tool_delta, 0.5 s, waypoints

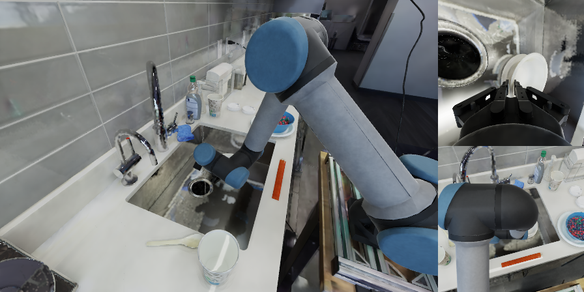R 46 651 647, 27 82 50, 40 -57 72, 13. Camera 698, 3 60 80, 100 -4 0

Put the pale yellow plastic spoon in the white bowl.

R500508455500500500516
